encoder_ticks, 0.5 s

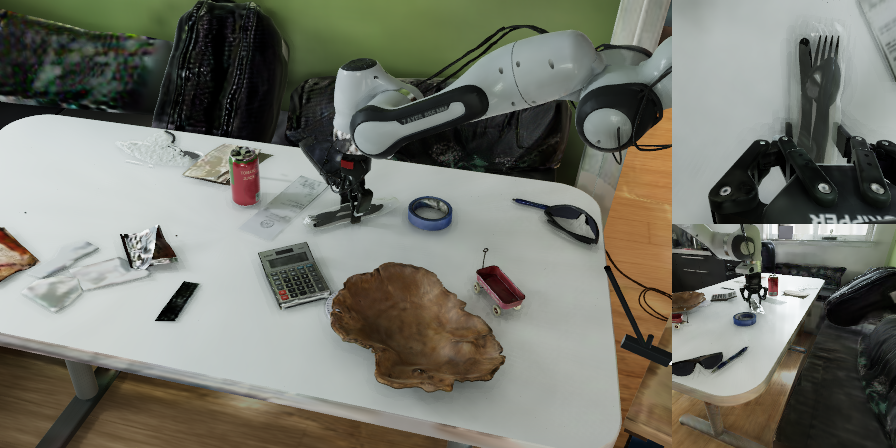R joints 11 75 -5 -43 6 121 126, 786 131 12, 3 2 -100, 88 -48 2, 50. Camera 93 1123 872, 48 -65 -59, -80 -60 1
2178,2903,1995,1560,2117,3425,3477,50

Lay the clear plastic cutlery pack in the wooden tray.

2208,2692,2003,1292,2109,3485,3411,9
